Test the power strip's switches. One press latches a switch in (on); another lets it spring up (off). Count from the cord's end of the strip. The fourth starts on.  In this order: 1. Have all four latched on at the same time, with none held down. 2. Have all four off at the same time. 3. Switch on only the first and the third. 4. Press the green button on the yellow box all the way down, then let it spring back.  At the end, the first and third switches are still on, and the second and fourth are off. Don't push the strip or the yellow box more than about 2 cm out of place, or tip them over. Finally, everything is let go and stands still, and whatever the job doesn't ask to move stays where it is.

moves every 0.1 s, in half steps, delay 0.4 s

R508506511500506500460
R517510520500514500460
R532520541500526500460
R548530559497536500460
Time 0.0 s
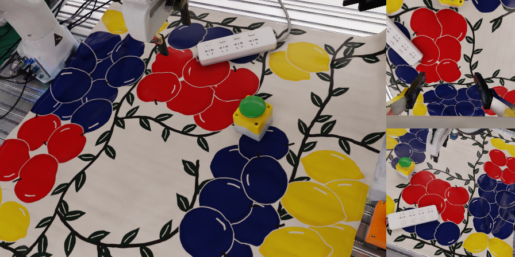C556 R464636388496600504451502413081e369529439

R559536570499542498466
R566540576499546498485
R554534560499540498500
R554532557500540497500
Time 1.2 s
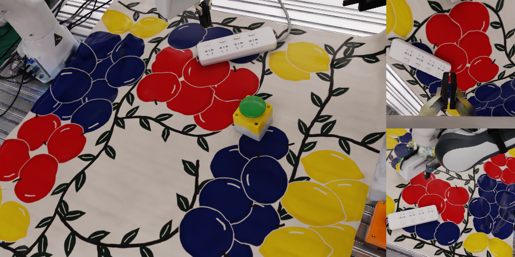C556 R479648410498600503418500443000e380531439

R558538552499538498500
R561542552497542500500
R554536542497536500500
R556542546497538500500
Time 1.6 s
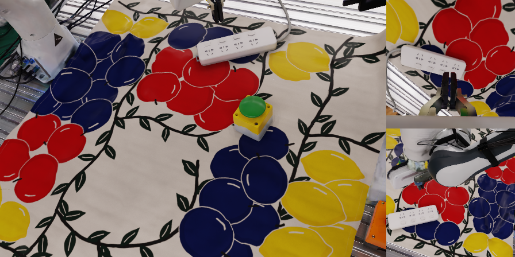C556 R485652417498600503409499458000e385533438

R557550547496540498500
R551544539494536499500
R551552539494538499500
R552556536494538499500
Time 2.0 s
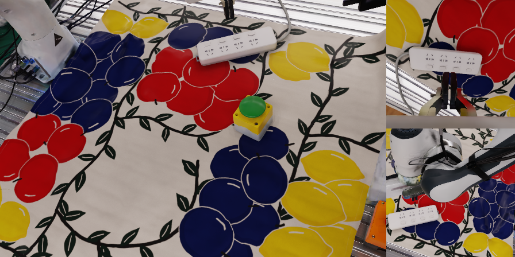C556 R492659427499600503402499479000e393537438

R547552530494536499500
R540552520494532499500
R534546512496528498500
R530540507496524498500
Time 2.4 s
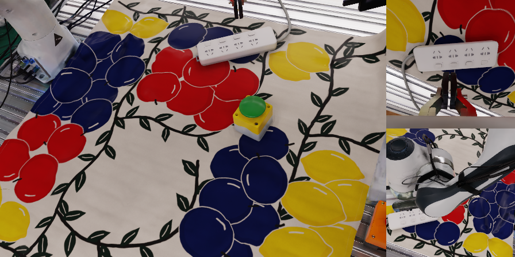C556 R498667434499600503400499497000e400540439

R527532503496522498500
R524522502496518498500
R520518500496514498500
R517516500496512498500
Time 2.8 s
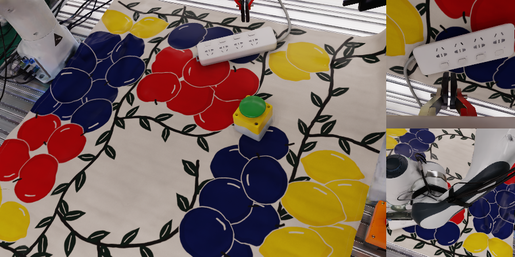C556 R502675439499600502401499513000e407545440

R516516498496512498500
R516516498496512498500
R514518499496512498500
R514514499497510500500e514512519
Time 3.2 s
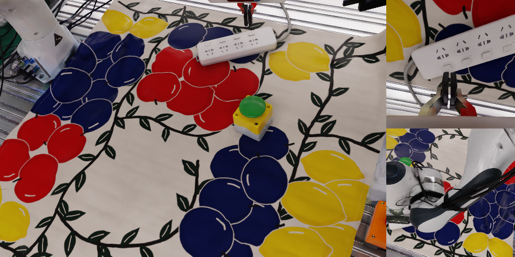C556 R503680440499600502402499520000e410547440

R513508498497508500500e511510519
R514502499499506498500
R515498504
R514496505
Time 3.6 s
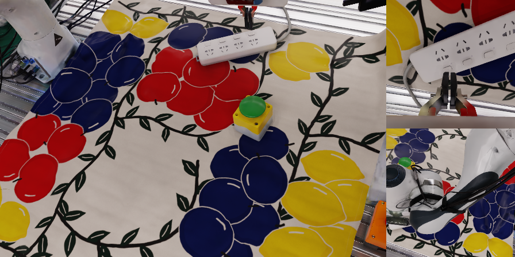C556 R503682440499600501403499525000e411549441

R512498503
R511498502
R507500502
R504502502
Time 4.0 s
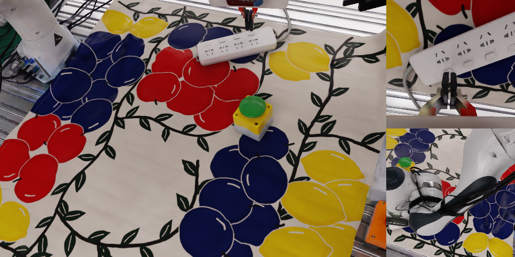C556 R504683439499600500403499526000e412549442

hold
hold
hold
hold
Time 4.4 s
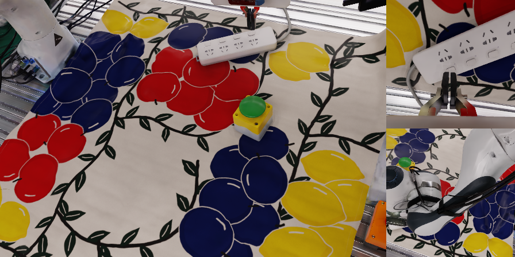C556 R505683439500600500404500527000e413550443

hold
R499514498
R497530500
R497534500
R497534500
R497526500
R499518498e508508514
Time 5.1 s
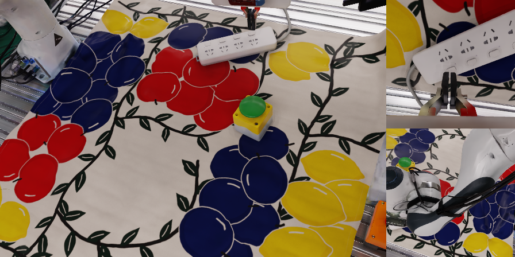C556 R505684440500600500404500528000e413550443

R500512500e506506515
R500516500
R500520500
R500524500
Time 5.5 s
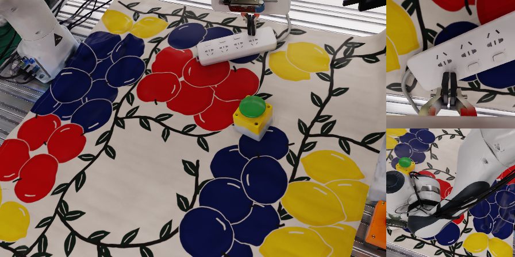C556 R505688439500600501404500528000e415552443

R499528498
R499534498
R499498498
R499464498
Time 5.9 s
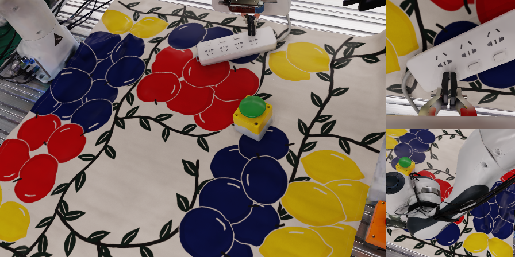C556 R505689440500600500405500530000e416553445

R480454497e467468512
R459446495e451456511
R428462493500494503500
R402482495501494504500
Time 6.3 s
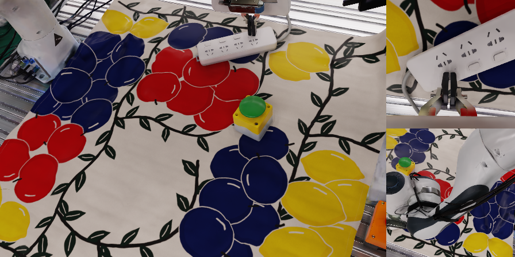C556 R505689440500600500405500530000e415552445

R410502497502494503500
R433514497501494502500
R457512499502494499500
R473508500502494499500
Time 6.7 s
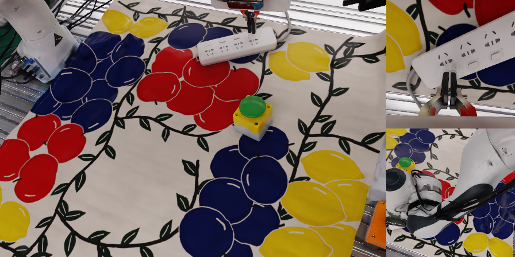C556 R504685439501600499405501530000e413550446

R481506501502494499500
R481508501503494500500
R481512501501494502500
R481516501501494502500
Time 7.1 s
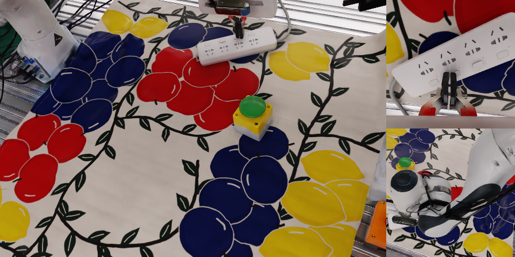C556 R497688438500600499405500530000e411548446

R481520501501494502500
R481524501501494502500
R481528501501494502500
R481532501501494502500
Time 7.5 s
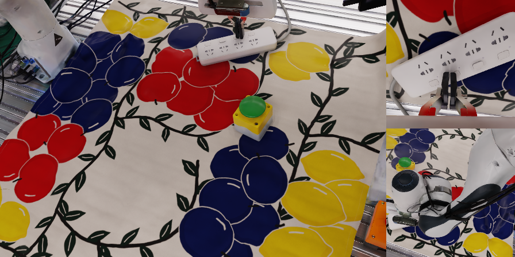C556 R496688438501600499405501530000e411548446

R481498501501494502500
R481462501501494502500
R464452499501494502500
R445444496501494502500
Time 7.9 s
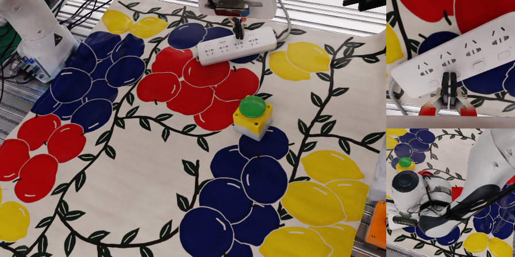C556 R496689438501600499405501530000e411548446

R418460493502494503500
R397482492502494503500
R411502494502492503500
R436514498501492502500
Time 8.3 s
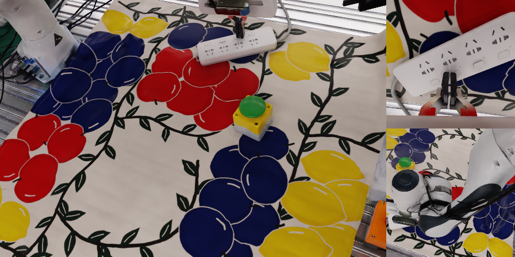C556 R497687438501600499405501530000e410548446

R460512500500494500500
R476510501502494499500
R483508500502494499500
R484510502503494500500
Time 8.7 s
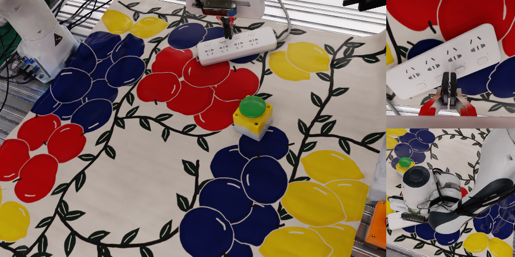C556 R488686437500600499405500530000e406544446

R484514502503494500500
R484518502503494500500
R484522502501494502500
R484526502501494502500
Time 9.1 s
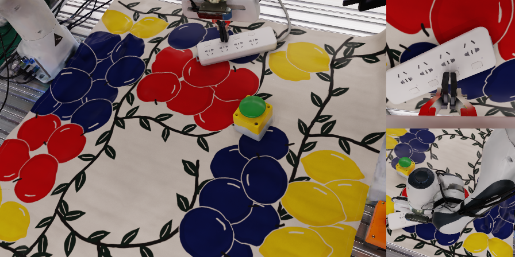C556 R486688437500600499405500530000e406544446

R484528502501494502500
R484532502501494502500
R484498502501494502500
R484466502501494502500
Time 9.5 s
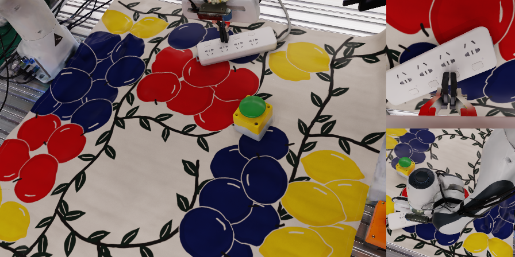C556 R486689437500600499405500531000e406544446

R484460502501494502500
R484454502501494502500
R481460501501494502500
R480468500501494502500
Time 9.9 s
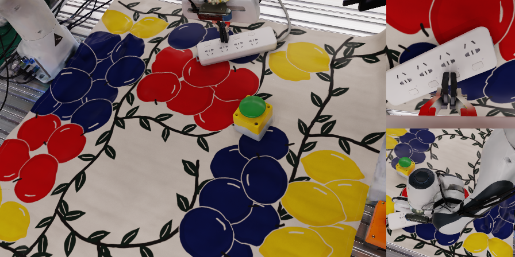C556 R486689437500600499405501531000e406544446

R477476499501494504500
R474482499501494504500
R474484499501494504500
R476482501500492503500
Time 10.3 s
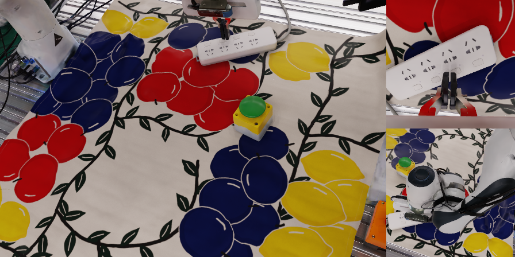C556 R487686437501600500405501531000e405543446

R477484499500494503500
R482486499
R488490497
R493496498
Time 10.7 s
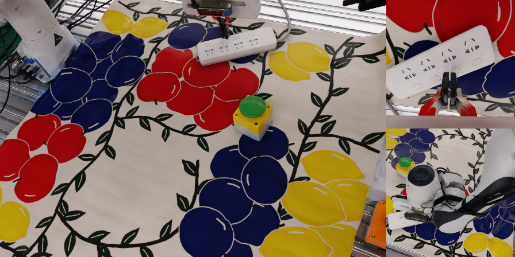C556 R486685437501600500405501531000e404543446

hold
R502504499
R503506498
R506504498
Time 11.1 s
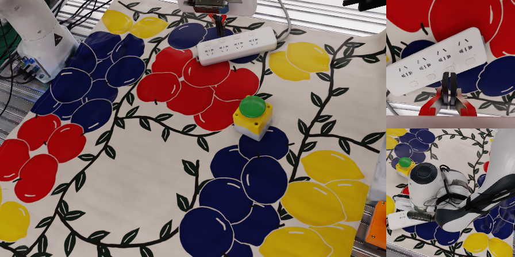C556 R484683437500600500404500528000e401541445

R506504498
R506504498
R506504498
R506504498
R506504498
R488500497
R472496496
R448506494
R428514493
R439518495
R457520499
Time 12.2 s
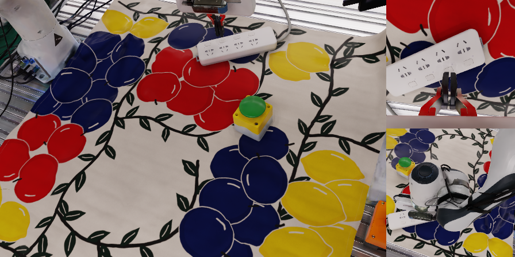C556 R483683437499600500404500528000e401540445

R476514501
R490510503
R495510504
R497512502
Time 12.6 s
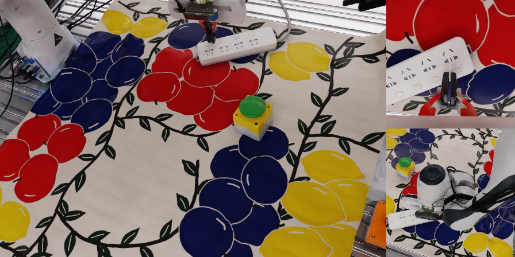C556 R476687435498600499404498529000e400540445

R497516502
R498520504
R498524504
R498526504
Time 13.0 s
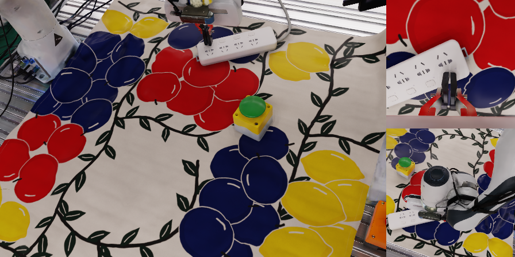C556 R474688435499600499404499529000e400540445

R498530504
R498534504
R498500504
R498464504
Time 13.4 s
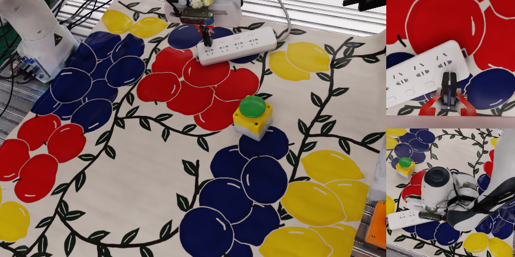C556 R474689435499600499404499528000e400540445

R516454505
R534446509
R558464512
R572488514
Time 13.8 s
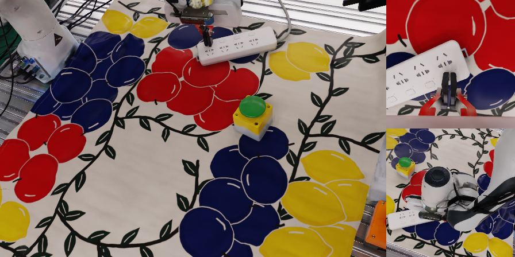C556 R474689435499600499404500528000e400540445

R557514513
R537536513
R518546511
R510544513
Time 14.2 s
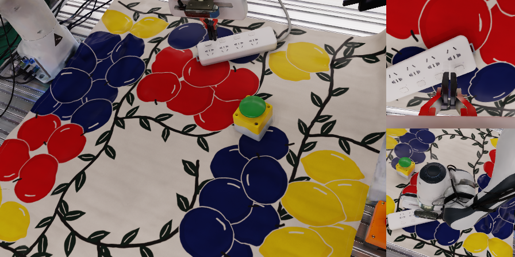C556 R479683436500600499404501528000e399540445

R511534512
R511524512
R513520510
R513520510
